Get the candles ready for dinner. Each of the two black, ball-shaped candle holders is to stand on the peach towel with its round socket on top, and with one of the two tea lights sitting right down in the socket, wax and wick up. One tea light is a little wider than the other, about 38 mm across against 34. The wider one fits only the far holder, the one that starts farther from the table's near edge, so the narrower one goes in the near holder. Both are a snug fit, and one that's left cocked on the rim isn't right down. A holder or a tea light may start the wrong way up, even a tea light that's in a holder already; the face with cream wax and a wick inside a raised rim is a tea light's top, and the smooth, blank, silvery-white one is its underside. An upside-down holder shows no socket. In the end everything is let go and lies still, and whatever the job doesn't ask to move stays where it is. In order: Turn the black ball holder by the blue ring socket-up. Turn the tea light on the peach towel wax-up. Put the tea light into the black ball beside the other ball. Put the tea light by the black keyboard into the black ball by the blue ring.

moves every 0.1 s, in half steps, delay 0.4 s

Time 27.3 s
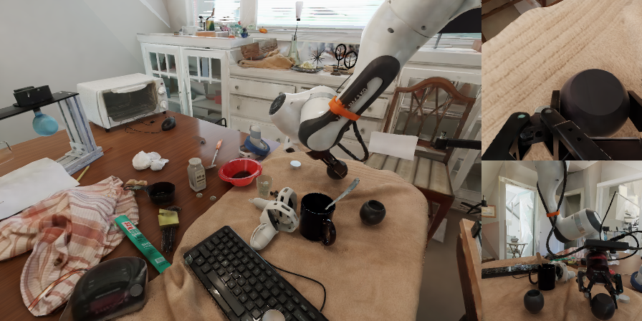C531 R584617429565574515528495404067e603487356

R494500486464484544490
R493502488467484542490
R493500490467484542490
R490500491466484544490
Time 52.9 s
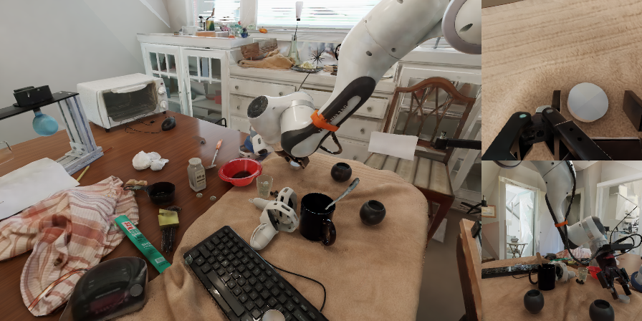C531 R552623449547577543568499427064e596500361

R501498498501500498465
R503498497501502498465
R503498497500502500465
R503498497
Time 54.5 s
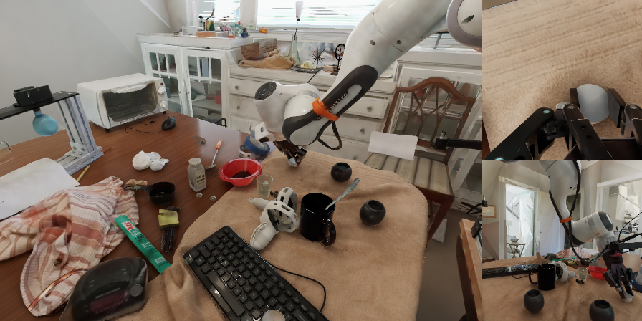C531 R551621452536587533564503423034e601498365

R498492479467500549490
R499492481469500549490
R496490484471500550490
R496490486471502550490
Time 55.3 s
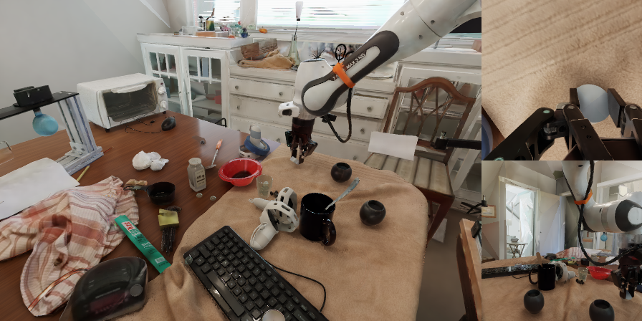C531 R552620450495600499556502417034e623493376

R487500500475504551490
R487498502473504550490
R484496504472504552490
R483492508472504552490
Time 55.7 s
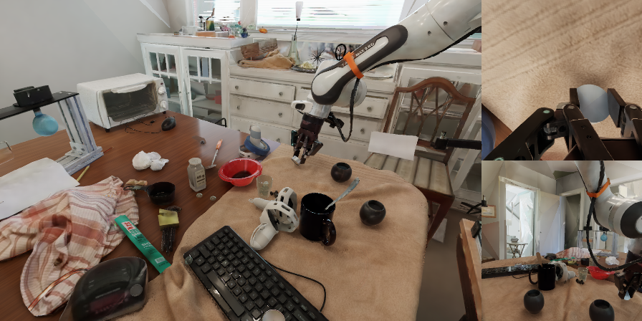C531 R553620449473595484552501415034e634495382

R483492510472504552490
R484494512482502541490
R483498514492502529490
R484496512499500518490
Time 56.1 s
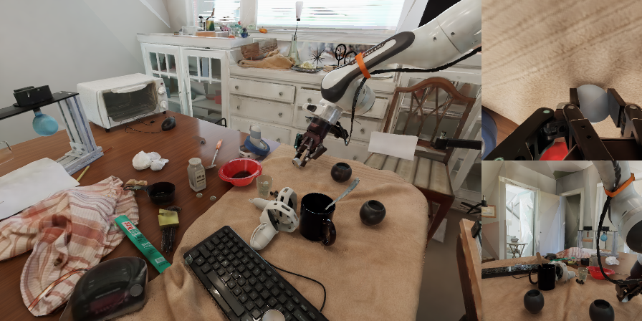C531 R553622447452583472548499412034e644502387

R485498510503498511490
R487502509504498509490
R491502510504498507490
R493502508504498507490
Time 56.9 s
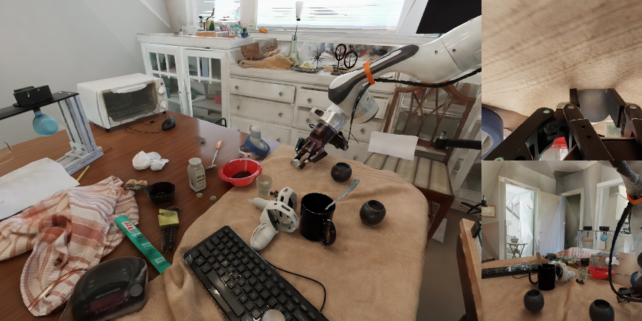C531 R551624448437570465546497411034e652511392

R495500509505498506490
R496500507
R498500508
R498500506
R499502504
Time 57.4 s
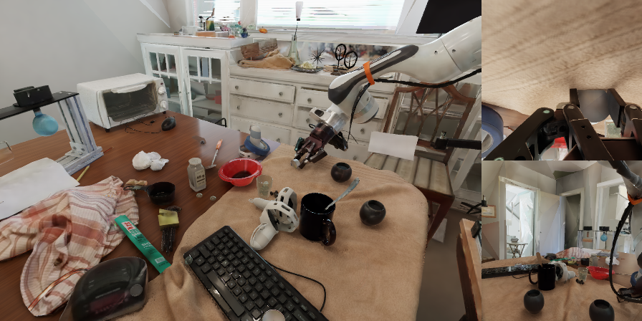C531 R551624448437569465547498412034e652512392

hold
hold
hold
hold
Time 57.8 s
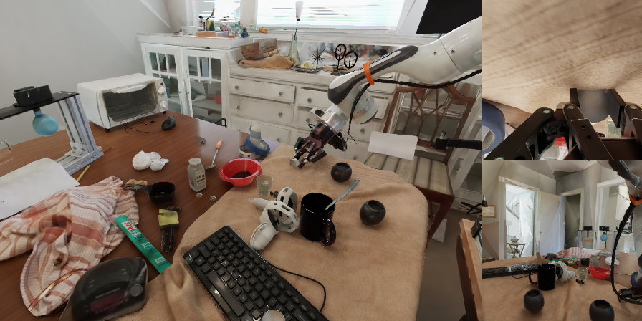C531 R550624448436568465547500412034e652512392

R502504501500500500532
R500506500500500500532
R501506498507500483532
R499500498515500469524
R501498498521500456516
R506494493526500445507
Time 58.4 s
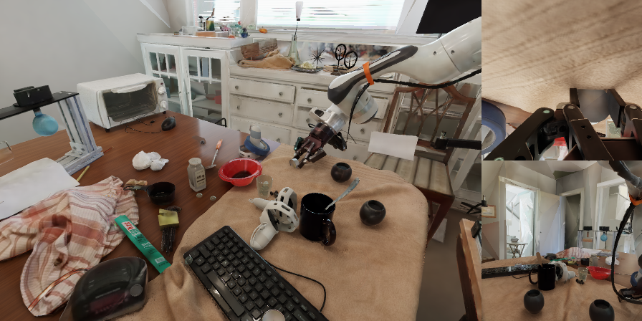C531 R550624449436568466547500412038e651512392

R514488489528502439500
R521484485528502439500
R527480485528504439500
R531476486528504441500
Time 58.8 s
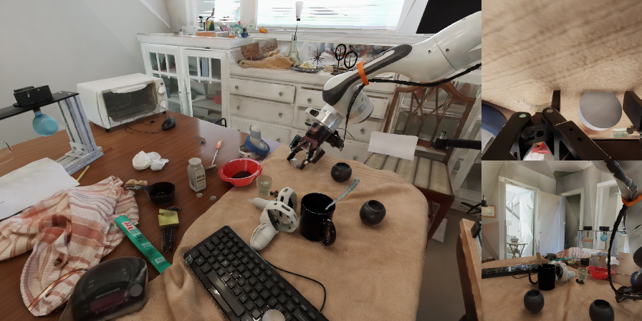C531 R548625450442576470547501412066e646510391

R533476487528506441500
R531476486527506443500
R531478486526506445500
R532482484526506445500
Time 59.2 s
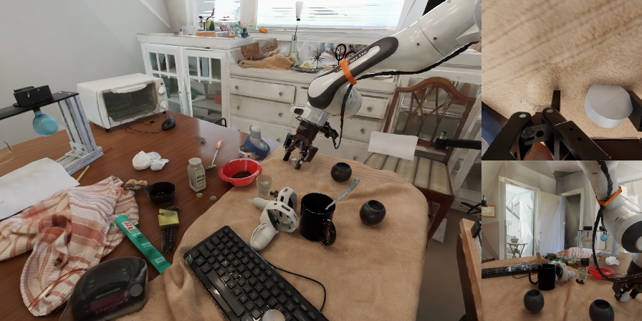C531 R546626450465592481549501413066e632502385

R535484487525508443500
R534484491525508443500
R531486494527508443500
R527488500526508445500
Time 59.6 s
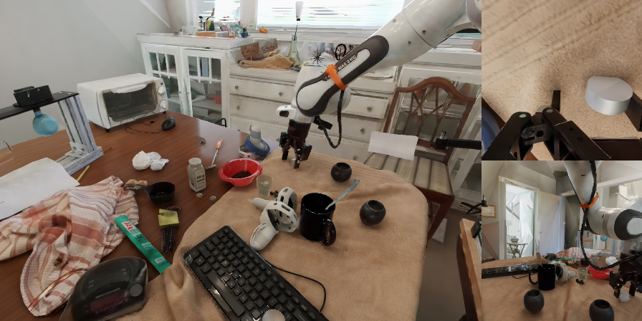C531 R545624449489599496550502413066e619497377

R526494503528510446500
R523502507528510446500
R522506511530510446500
R519508514532508447500
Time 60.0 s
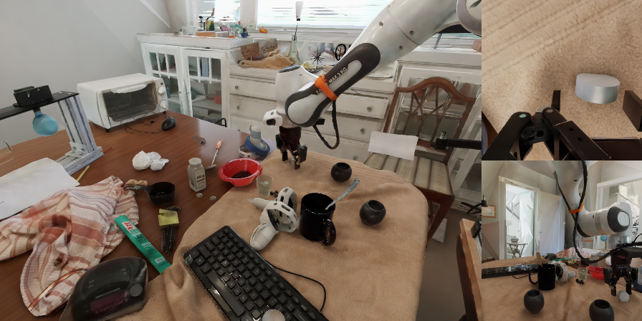C531 R546623447515598509551500414066e608497370

R518508516532508447500
R518506518533508445500
R518504518526510460500
R517502522519508477500
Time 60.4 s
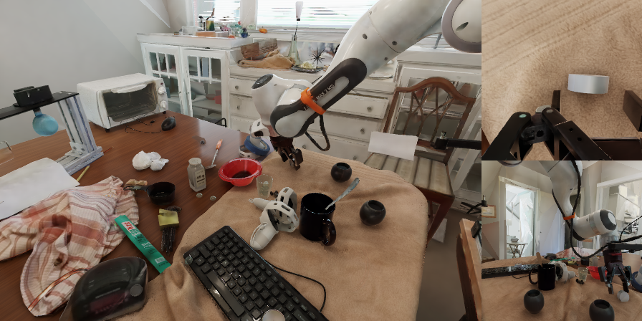C531 R546623446539590521550498414066e598502364

R520498523514510487500
R529492523510510493500
R530490519508510494500
R530492513506510493500
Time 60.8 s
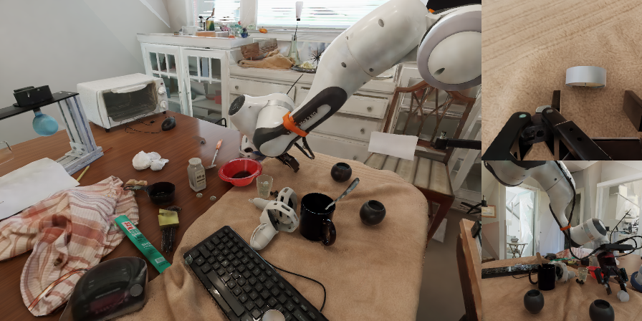C531 R546624445557576531551497414066e589512359

R522498509504508495500
R513502504
R504504499
R499504496
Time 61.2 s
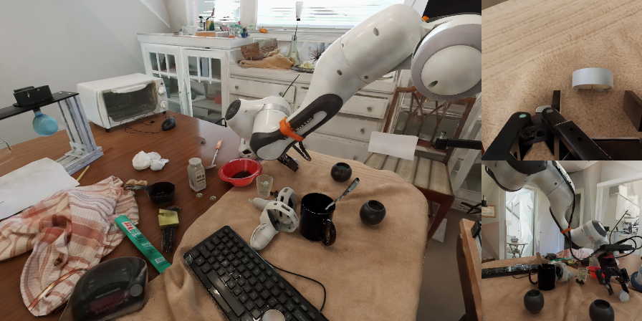C531 R546624447559573533549499413066e587515359

R497502495
hold
hold
hold
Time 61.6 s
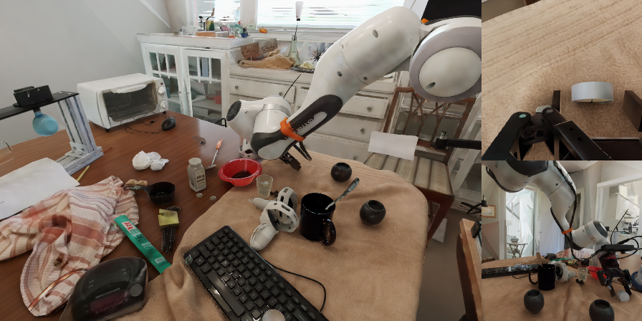C531 R549624448562572532547499412066e587516360

hold
hold
R500500500505498489500
R498500499512496481500
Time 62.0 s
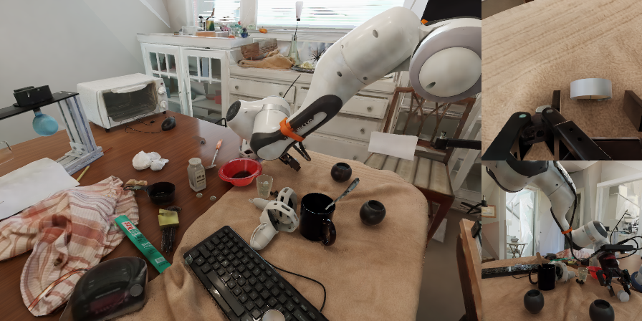C531 R549624448562572532547499412066e587516360

R496502501511494482500
R492504500510496488500
R493502502507498492460
R496496507506498495460
R498494508505498497460
R498496506503498497460
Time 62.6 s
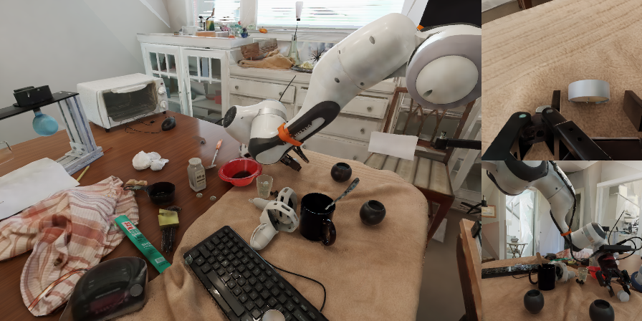C531 R549624447566567535548499412066e586519360

R498498501502498499460
R496500499501498498465
R497500497500500500466
R498500499500500500466
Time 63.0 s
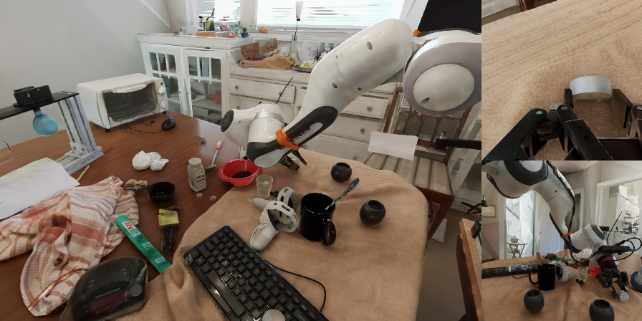C531 R549624448567565536548499412040e585521359

hold
hold
hold
hold
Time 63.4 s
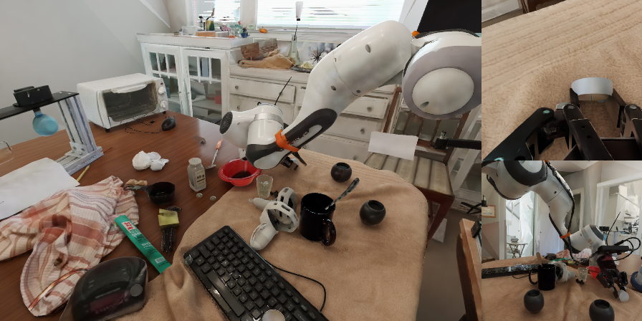C531 R548624448567564538549500413034e585521358

R506476487486500513490
R511450476474500524490
R524440453465500534490
R539434430459498540490
R541448431466498532490
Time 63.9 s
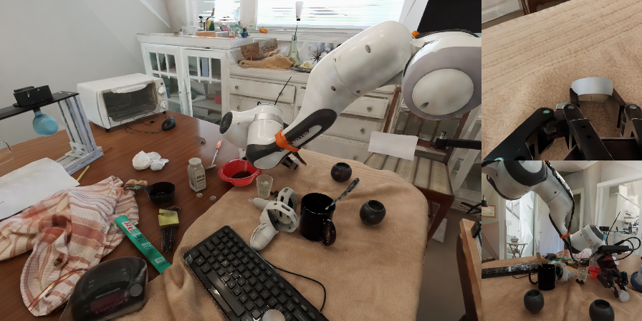C531 R548624448567564538549500413034e585520358

R549458412466496532490
R551468398465494534490
R545478405471492529490
R552472401470492531490
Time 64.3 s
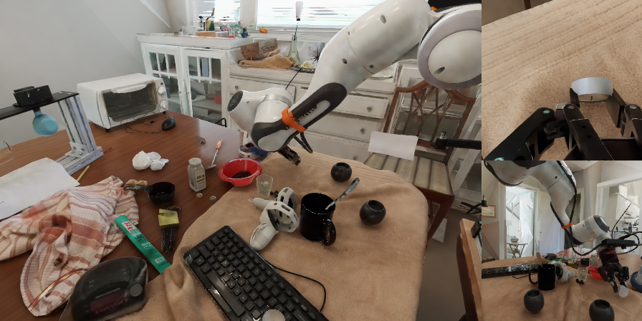C531 R550617446559575528547496412034e590509360

R553468397467494534490
R548470406472494531490
R551464404472494531490
R553462399471494533490
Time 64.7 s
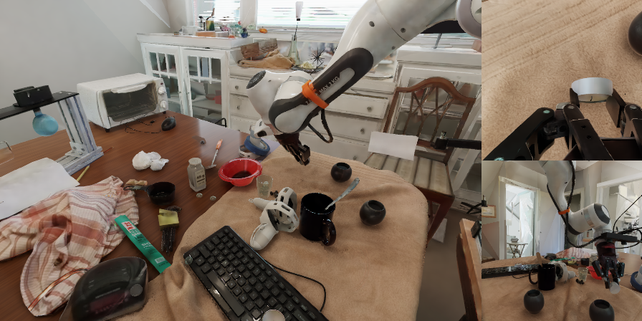C531 R555614437549586517548490413034e600494360

R546466407475494530490
R550464406474494532490
R551462403473494536490
R546466413478494531490
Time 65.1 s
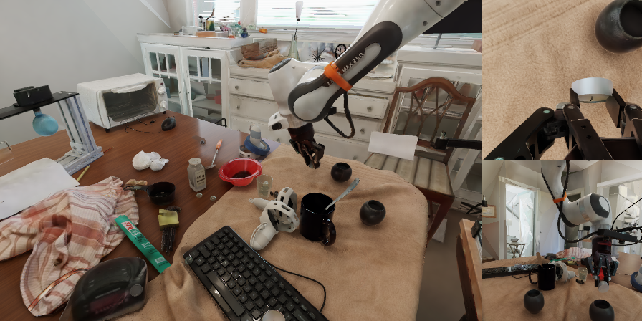C531 R561611427537593504549483415034e609483358

R551464413478494533490
R552462407478494533490
R545466417481494530490
R549464417482494532490
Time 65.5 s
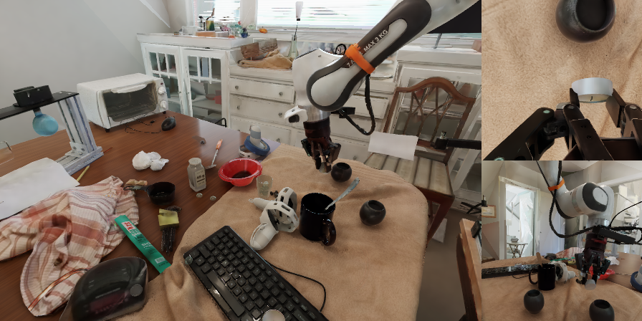C531 R566608416524596489552478417034e619474355

R551464411480494534490
R546468420483496528490
R553466418483496530490
R555464412480496532490
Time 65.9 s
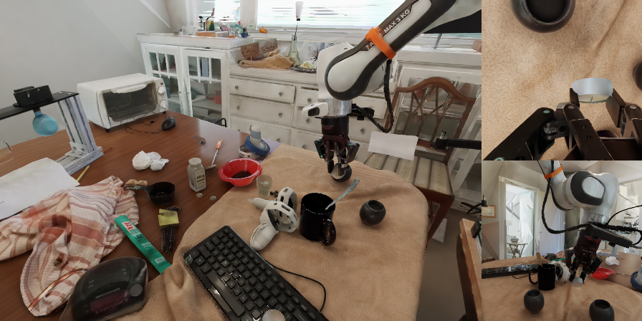C531 R572605405511596476555474421034e627468350

R551466417482496526490
R554466416479496527490
R551466417479496527490
R547470426482496526490
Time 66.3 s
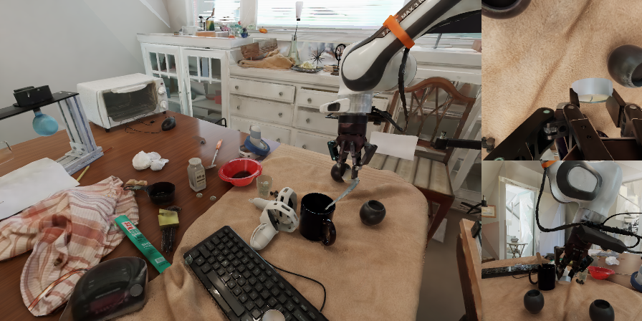C531 R577602396497593464559473424034e633464346

R544476434481496528490
R540482441479496529490
R534486447481498528490
R529494457479498529490
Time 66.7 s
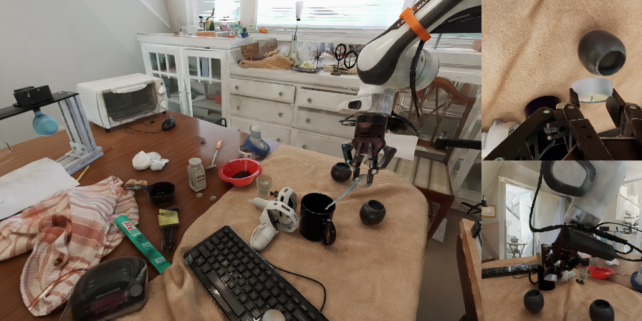C531 R582599386485587452563471428034e638461342

R523500463477498529490
R517504470478498527490
R513512477478498525490
R506516485480498525490
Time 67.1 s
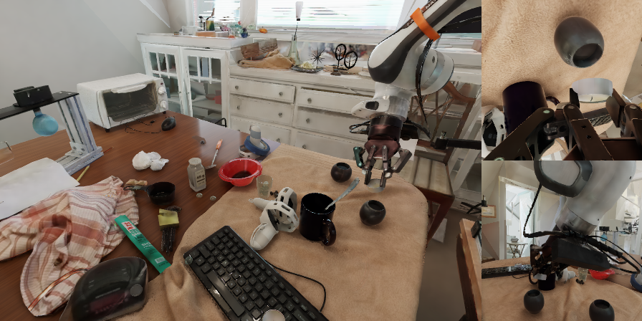C531 R586597379475578443567471432034e640461341

R502516492478498525490
R501514496481498522490
R501508498487498517490
R501504498495498511490
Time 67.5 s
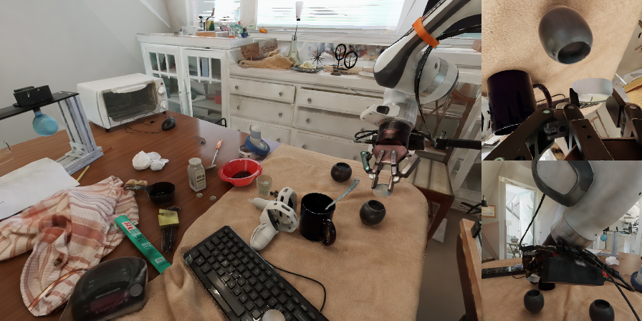C531 R588598375466568434571472435034e641463346

R499498496498498508490
R500492494
R500490494
R502492492
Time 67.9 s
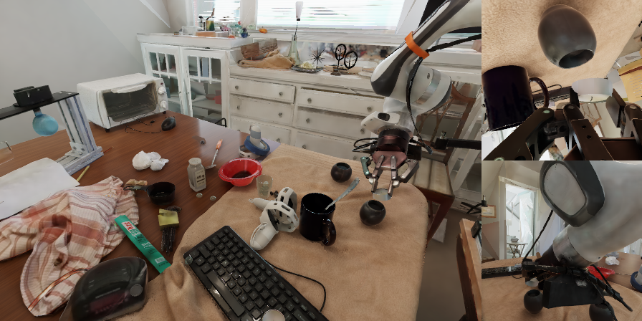C531 R589601375461559429573472438034e640466353

R502494494
R504494495
R504496495
R502496494
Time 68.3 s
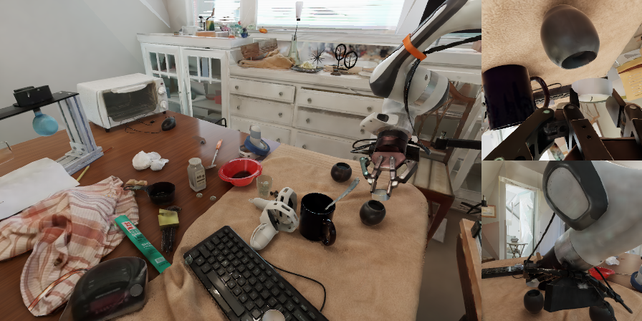C531 R588601375461558428574473438034e640467355

R502496494
R500498494
R502498494
R501498496
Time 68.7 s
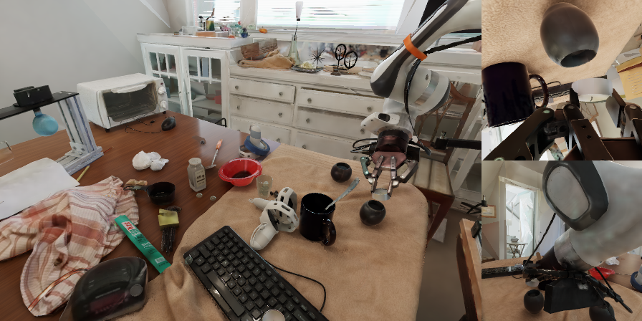C531 R588600375460557428575474439034e640467355

hold
hold
hold
hold
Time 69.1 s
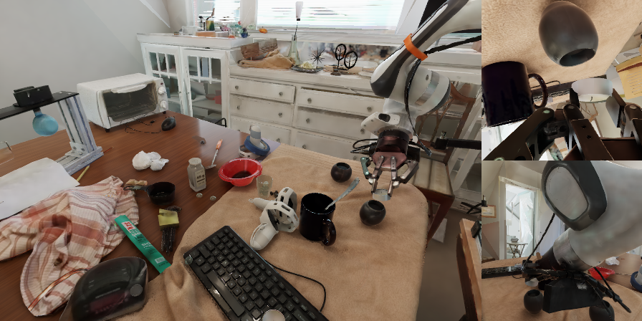C531 R588600375460557428575474439034e640467354

hold
R499504502
R499504502
R499504502
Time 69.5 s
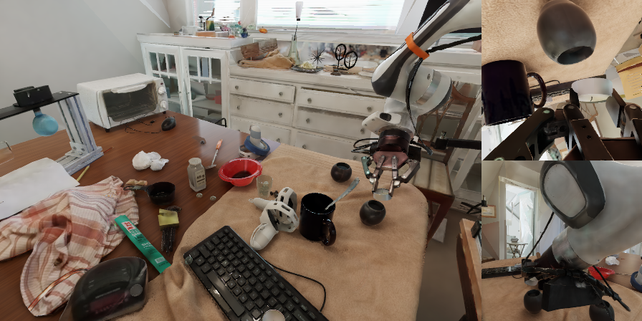C531 R589600374460557428575474439034e640466354

R499504502
R499504502
R499504502
R499508504498502499490
R496514505494502498490
R496520507492502498490
R495526509488502499490
R495530509490500499490
R494534513492500498490
R492538512494500498490
R492544512
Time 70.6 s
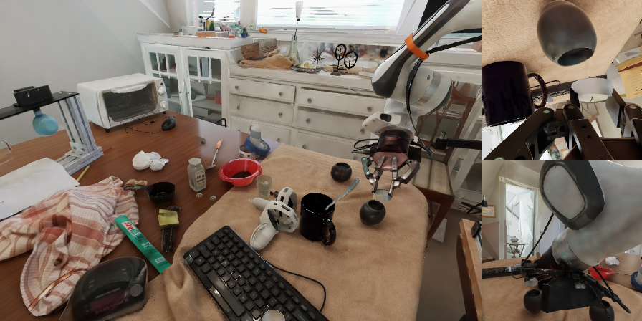C531 R589600374460556428574474438034e640467354

R495536511
R495526509
R493516508
R493512510
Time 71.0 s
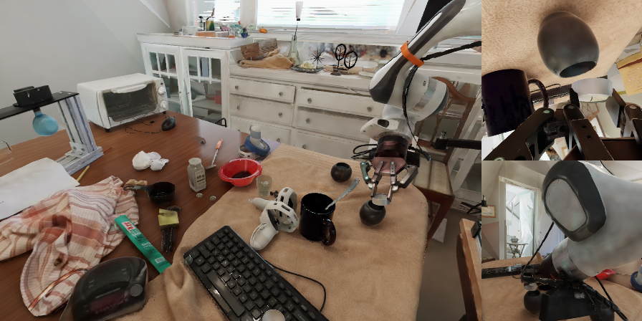C531 R589604374460555427573472438034e639469358

R490510514
R489510516
R487510517
R487510515
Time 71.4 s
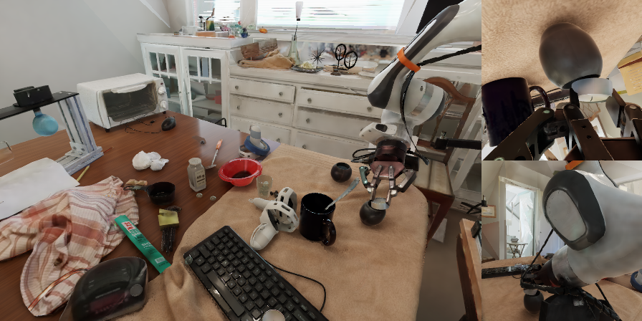C531 R589607374460555427573470438034e639471360

R488512511501498504490
R492514506502498507490
R498518501511498514490
R501522498519498520490
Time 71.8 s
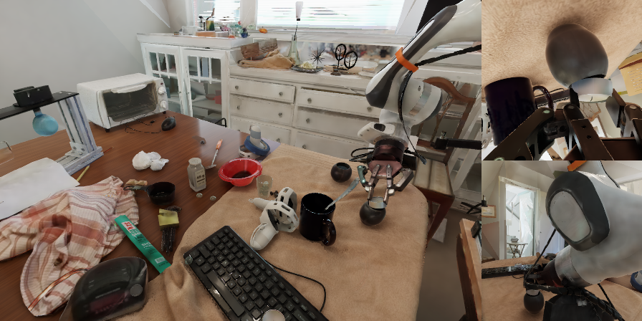C531 R588607376460555427573471438034e638471361

R507522492524498526490
R513518485529500529490
R518516482523500519490
R515516486518500511490
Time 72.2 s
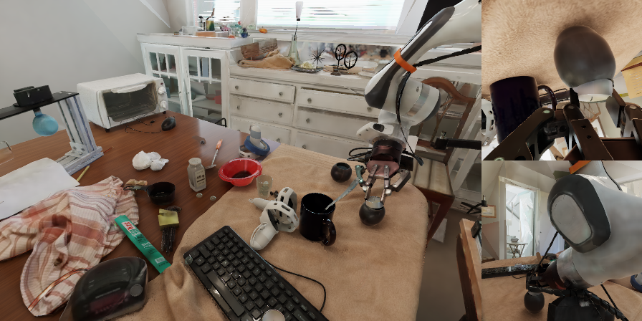C531 R587608377458556428574476438034e638472361

R510514488512498503490
R507514490508498500490
R505514491
R505514491
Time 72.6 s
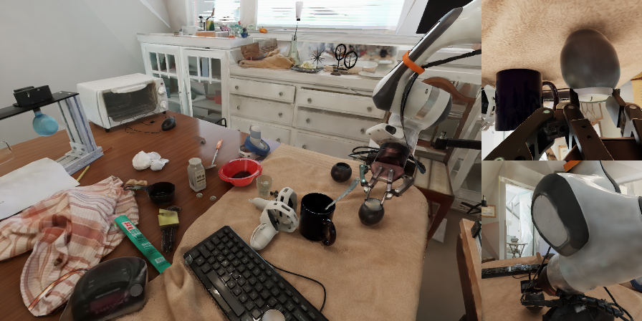C531 R587609377449556435576493435034e640470360

R505514491
R504514493
R504514493
R503506497501500498490
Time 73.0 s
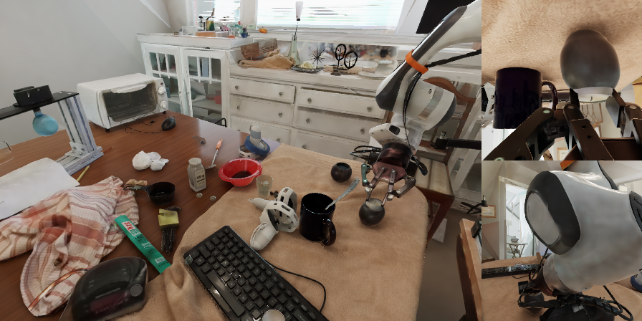C531 R587609376449557436576496435034e641469358

R500500500500500500490
R500500500500500500522
R500500500500500500522
R500500500500500500522
R500500500500500500516
R500500500500500500507
hold
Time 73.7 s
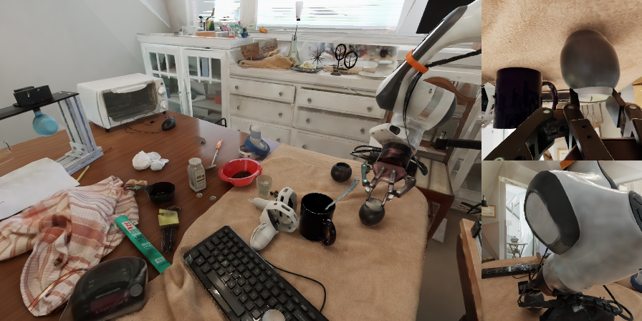C531 R587609376448557436576496435037e641469358

hold
hold
hold
hold
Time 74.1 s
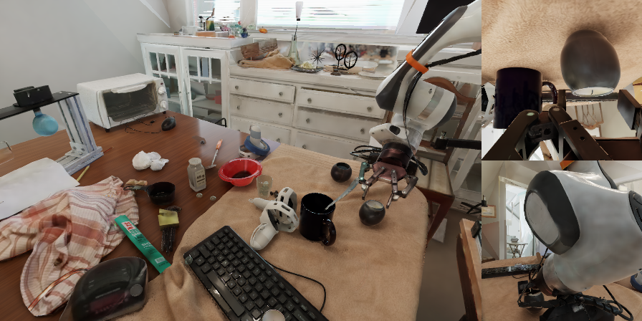C531 R587609376448557436576496435056e641469358

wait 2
R507480504
R514462510
R514448510511500491500
R513438506523498480500
R512448495532498470500
R511464484538496463500
R511478478541496460460
R513488477541498460460
R514492479541498460460
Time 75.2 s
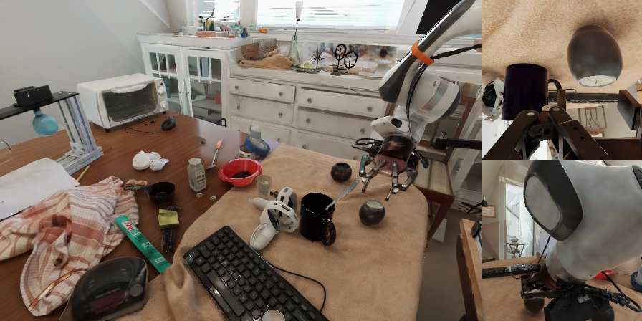C531 R588605380449562441575499434056e642466353

R516494482541500460470
R515494486540500462479
R514494487542500462489
R512494489542500462500
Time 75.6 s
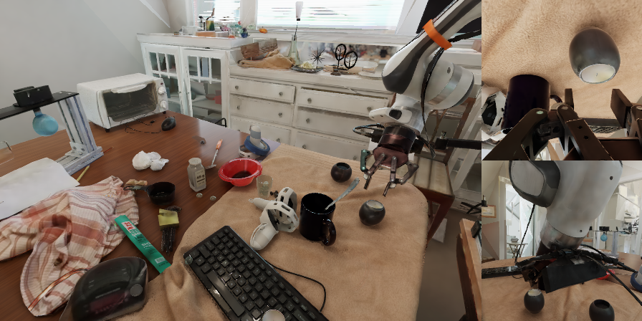C531 R587603380462580455575499434039e642459338

R509494490542500464500
R507494490544500465500
R507494492543500467500
R509498492530502475500
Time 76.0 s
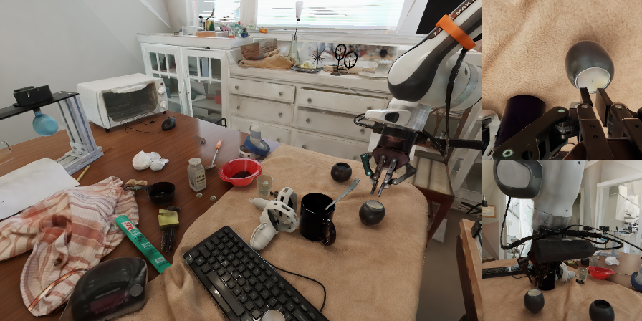C531 R588604379478594473575499434013e643457327

R509504496518502487500
R512508503510504493500
R512508508506502495500
R508506507
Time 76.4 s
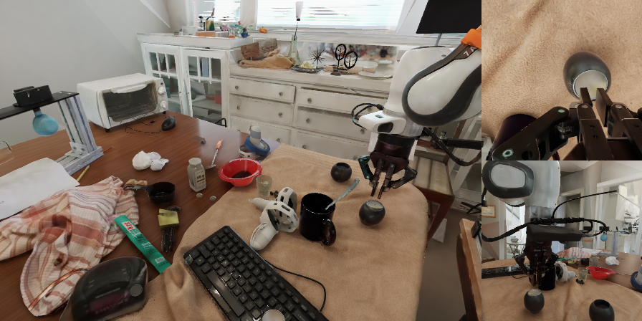C531 R588604378495600492576499435013e642456320

R505504504
R501504502
R501504502
R501504502
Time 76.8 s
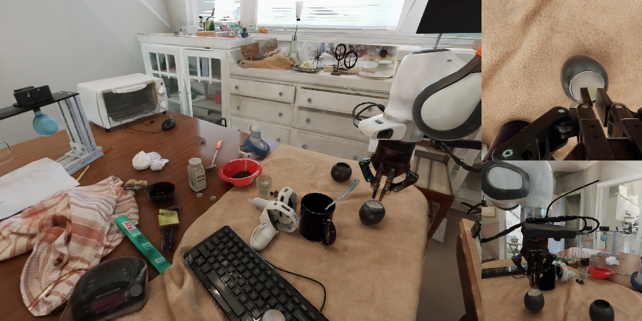C531 R589605377498600497575500434013e642456318

R501504502
hold
hold
hold
